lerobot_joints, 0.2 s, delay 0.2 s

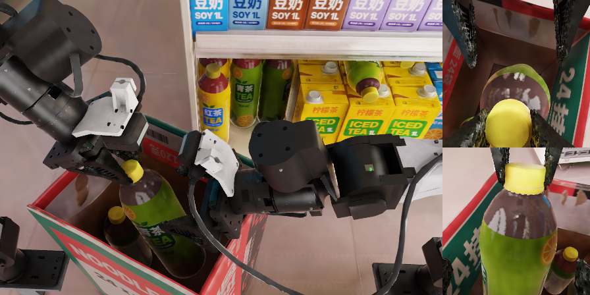R joints 93 87 81 -17 8 7, 1 57 448, 11 91 -40, 99 -14 -5, 91. L joints -79 82 112 -86 14 19, 20 122 488, -14 -58 -81, -98 22 1, 31. Camera -267 -15 925, 60 2 -80, 4 -100 0
{"right_j1.pos": 93.0, "right_j2.pos": 86.8, "right_j3.pos": 80.6, "right_j4.pos": -17.3, "right_j5.pos": 8.4, "right_j6.pos": 6.6, "right_grip.pos": 97, "left_j1.pos": -78.7, "left_j2.pos": 81.8, "left_j3.pos": 112.4, "left_j4.pos": -86.5, "left_j5.pos": 14.5, "left_j6.pos": 19.0, "left_grip.pos": 33}

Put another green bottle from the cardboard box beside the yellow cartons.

{"right_j1.pos": 91.6, "right_j2.pos": 98.1, "right_j3.pos": 88.9, "right_j4.pos": -21.6, "right_j5.pos": 5.9, "right_j6.pos": 10.7, "right_grip.pos": 97, "left_j1.pos": -78.7, "left_j2.pos": 81.8, "left_j3.pos": 112.4, "left_j4.pos": -86.5, "left_j5.pos": 14.5, "left_j6.pos": 19.0, "left_grip.pos": 0}
